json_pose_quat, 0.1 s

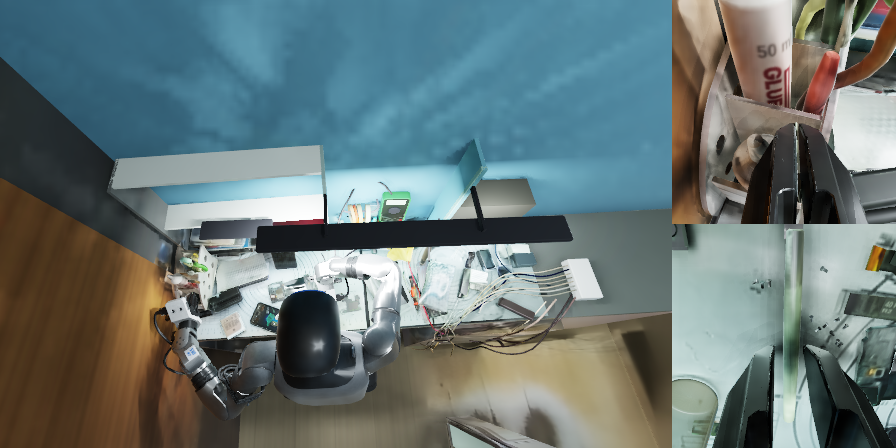R 228 -12 16, 0 1 -100, -14 99 1, 16. L 199 392 107, 90 17 -40, 20 -98 3, 2. Camera -25 -38 1046, 42 -2 -91, -6 -100 -1
{"right": {"position": [0.228, -0.012, 0.016], "rotation": [0.002, -0.071, 0.997, 0.004], "gripper": 0.016}, "left": {"position": [0.199, 0.392, 0.107], "rotation": [0.042, -0.833, -0.090, -0.545], "gripper": 0.002}}

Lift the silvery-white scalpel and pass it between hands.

{"right": {"position": [0.226, -0.013, 0.012], "rotation": [-0.002, -0.077, 0.997, 0.002], "gripper": 0.013}, "left": {"position": [0.202, 0.390, 0.098], "rotation": [0.041, -0.828, -0.086, -0.552], "gripper": 0.000}}
